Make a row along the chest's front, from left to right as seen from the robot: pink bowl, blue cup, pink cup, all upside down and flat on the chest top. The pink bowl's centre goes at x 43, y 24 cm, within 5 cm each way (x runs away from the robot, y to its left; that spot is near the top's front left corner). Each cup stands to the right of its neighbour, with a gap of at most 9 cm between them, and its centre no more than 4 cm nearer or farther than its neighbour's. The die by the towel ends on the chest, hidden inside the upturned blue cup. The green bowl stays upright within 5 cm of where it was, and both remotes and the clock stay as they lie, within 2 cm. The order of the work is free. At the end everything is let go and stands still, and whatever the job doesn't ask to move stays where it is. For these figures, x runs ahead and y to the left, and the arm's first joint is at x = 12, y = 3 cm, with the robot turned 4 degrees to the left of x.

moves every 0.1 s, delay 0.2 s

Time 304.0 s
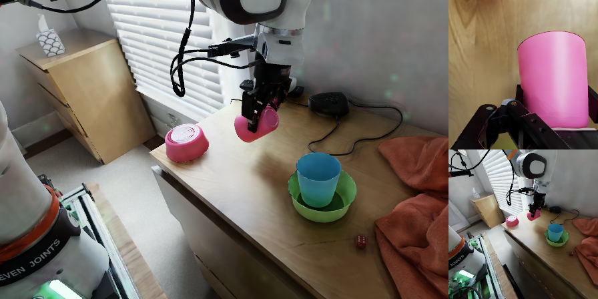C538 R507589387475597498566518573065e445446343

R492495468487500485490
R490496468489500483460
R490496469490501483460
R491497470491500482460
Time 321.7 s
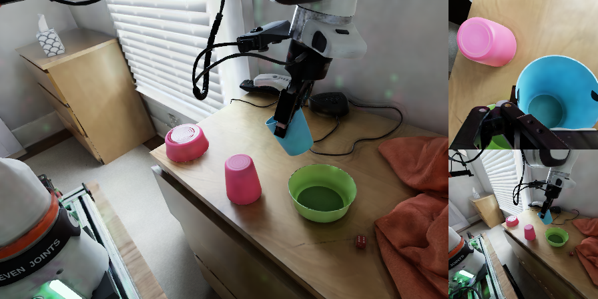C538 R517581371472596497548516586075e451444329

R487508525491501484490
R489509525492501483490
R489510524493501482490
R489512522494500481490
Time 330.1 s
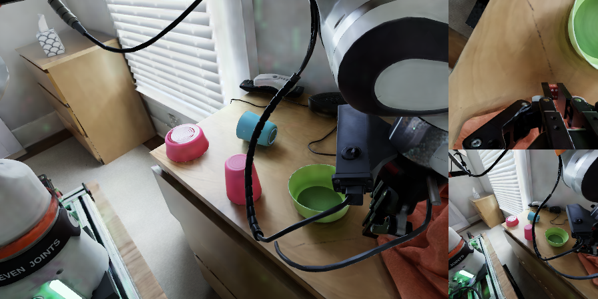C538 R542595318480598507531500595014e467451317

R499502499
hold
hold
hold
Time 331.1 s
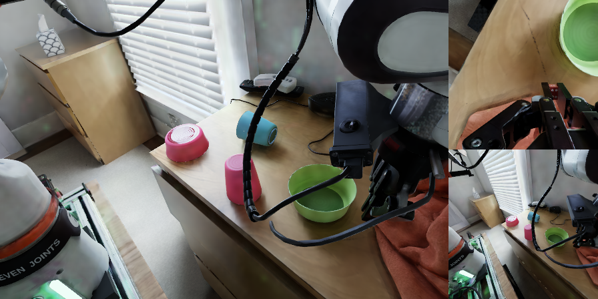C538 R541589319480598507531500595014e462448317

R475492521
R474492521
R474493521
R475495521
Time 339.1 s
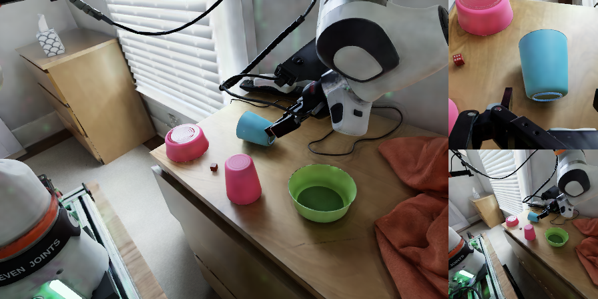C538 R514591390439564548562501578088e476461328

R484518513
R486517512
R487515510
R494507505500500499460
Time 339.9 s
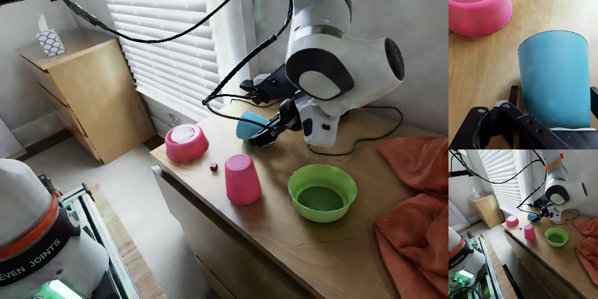C538 R505601398439564546561501579072e477464333

R501474499494499491460
R498468500490499488460
R497475499489500487490
R498494498494500493490
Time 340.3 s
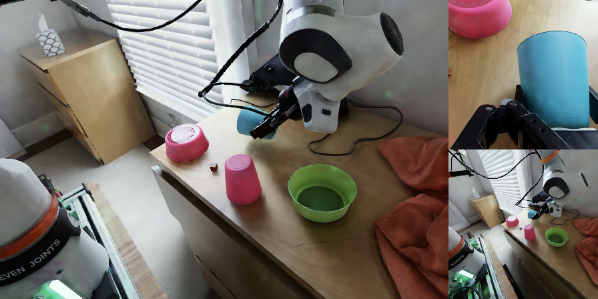C538 R506594398444571542561500580067e472459333

R499501497
R502503497
R502501499
R499499501
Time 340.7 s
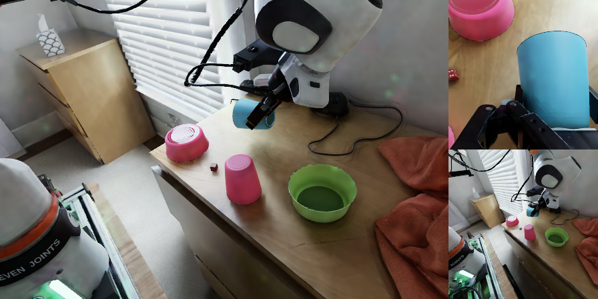C538 R505591397450579536561501580067e463452334

R499500500
hold
hold
hold
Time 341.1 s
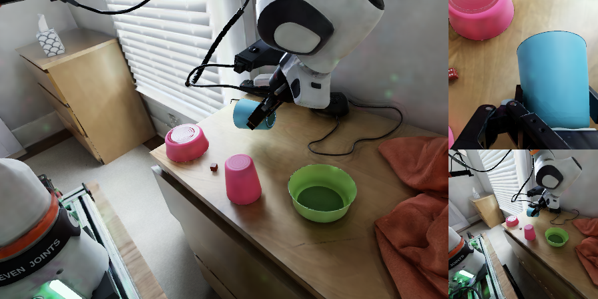C538 R505591397450579536560501580067e463452334

hold
R496499496494500496490
R492498493489500493490
R486497491484499490490
R486498490483499490490
R488499486483499489490
R489498486484499489490
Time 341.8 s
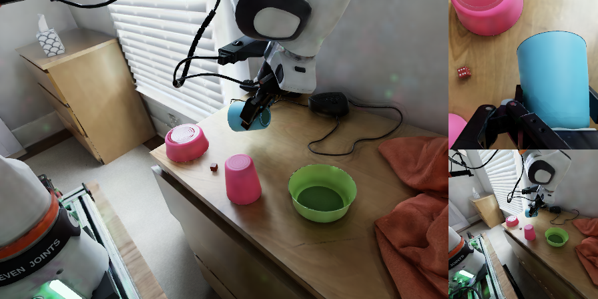C538 R501590395459588523561508579067e456448334

R487497486485500488490
R487498487485500487490
R487498486486499486490
R487497486486499485490
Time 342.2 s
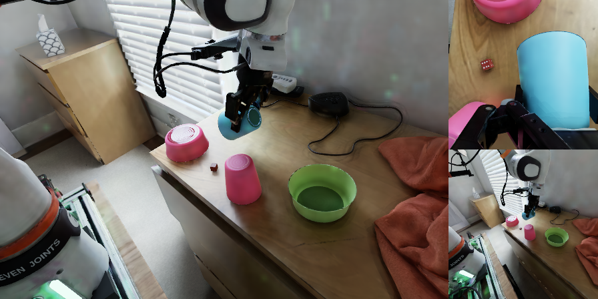C538 R496589389474597501562516577067e446443334

R488497485487500484490
R487497486488500484490
R487498486490500483490
R488497485491500482490
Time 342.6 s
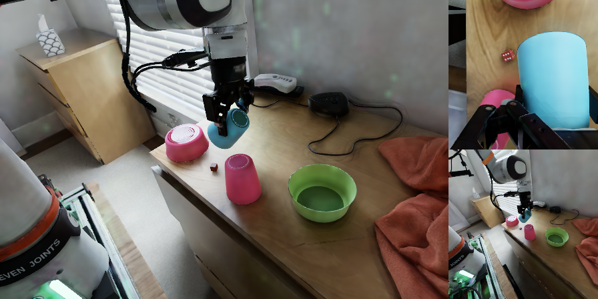C538 R490588384495598482565517574067e437439332

R487498486492499482490
R487499487492499482490
R489502489491499482490
R490504490491499482490
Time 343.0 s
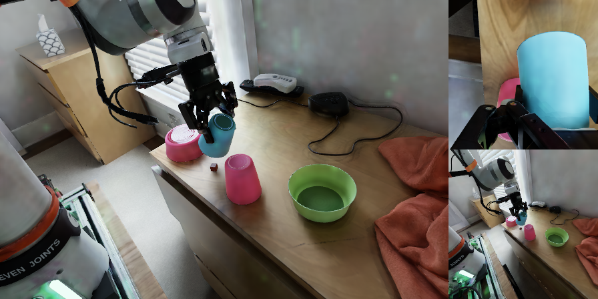C538 R484587378519593469568510573067e431438330

R493510493491500483490
R496513496492500486490
R499512499494500490490
R502508501496500493490
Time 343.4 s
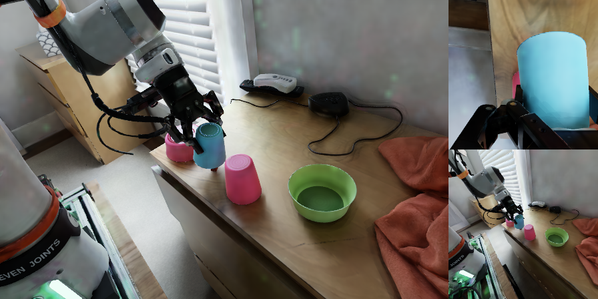C538 R479589373541581458569503572067e430439335

R502506501497500495490
R501508502497500496490
R502508502497500496490
R501507502497500495490
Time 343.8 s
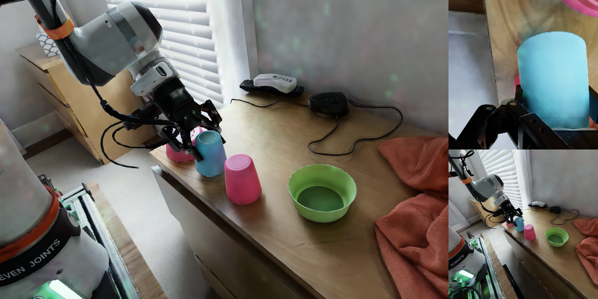C538 R479593372548574453569501572067e433442342

R501507502497500495490
R501505503498499497490
R502502503500499499521
R502500502501500500521
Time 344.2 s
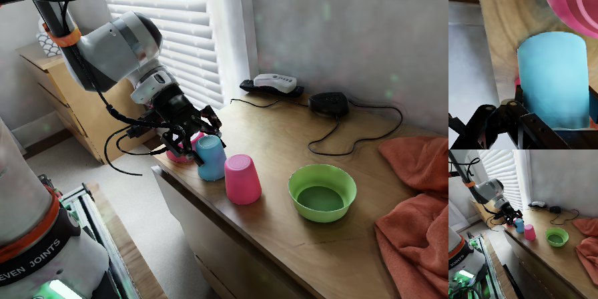C538 R479596372552569449570501572067e436445348

R501500501500500500521
R501500501500500500516e495500502
R501500501500500500507e495500502
hold
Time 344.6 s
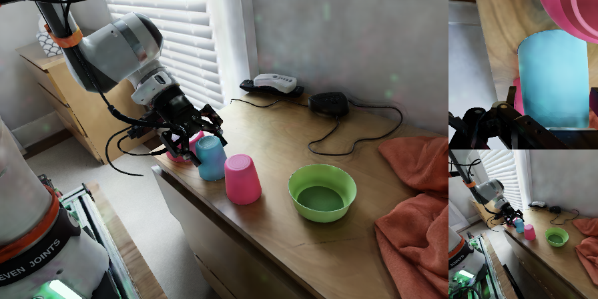C538 R479596372552569450570500572080e436445348

hold
hold
hold
R500488501504499503500
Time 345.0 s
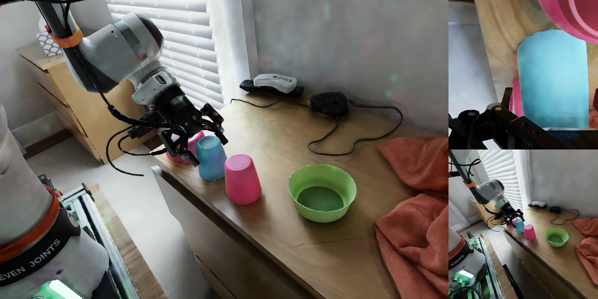C538 R480596372552569449570500572088e435445349

R501476501508500508500
R507467501511500512500
R511468502511500512500
R513476506510500511500
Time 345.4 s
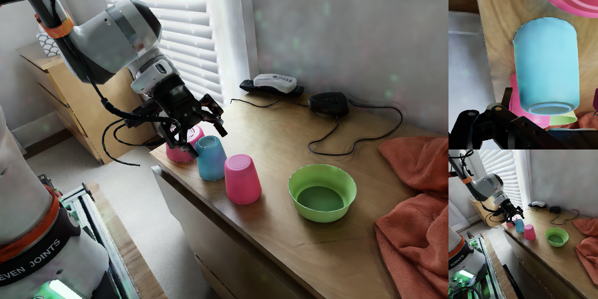C538 R480589374547576455569500572088e431441340

R513479507509500511500
R515480507509500511500
R517480508509500510500
R516483508508500509500
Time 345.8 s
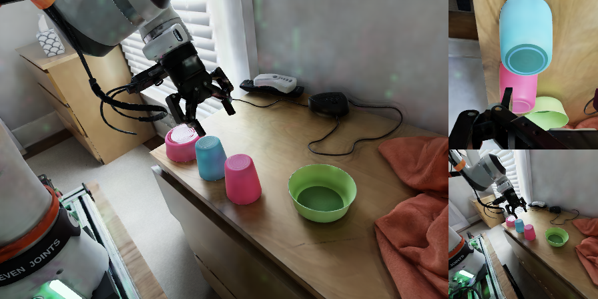C538 R486578376534588468569500572088e425436324

R513487508507500508500
R507494504504500504500
R501498501
R497502500
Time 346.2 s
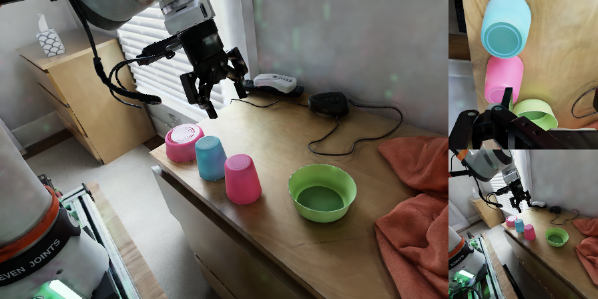C538 R493571379523595478570500572088e423435319

hold
hold
hold
hold
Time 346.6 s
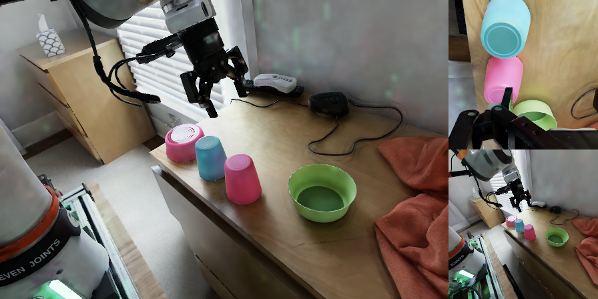C538 R492571380523595478569500572088e423435319

hold
hold
hold
hold
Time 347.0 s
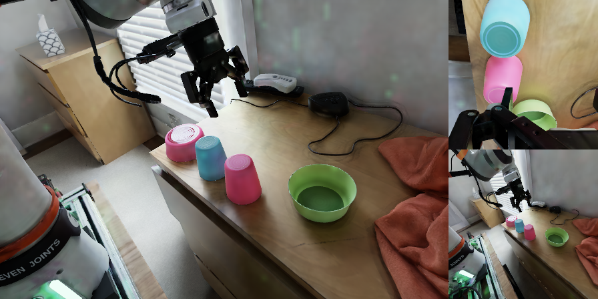C538 R492571380523595478569500572088e423435319

hold
hold
hold
hold
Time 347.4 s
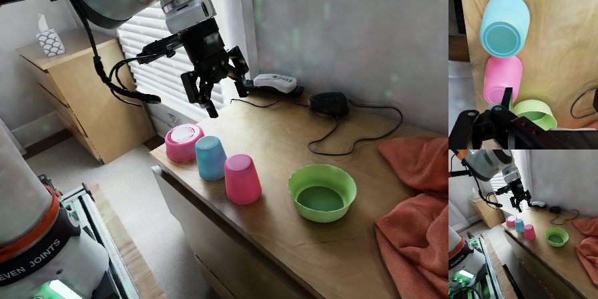C538 R492572379523595478569500572088e423435319

hold
hold
hold
hold
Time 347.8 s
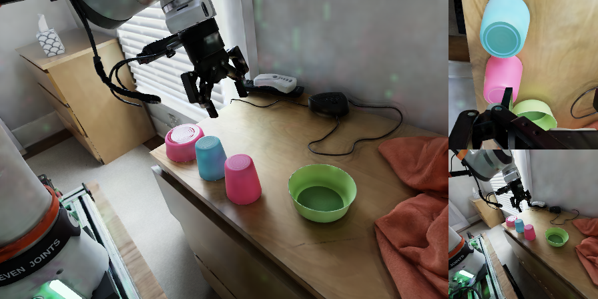C538 R492572379523595478569500572088e423435319

done
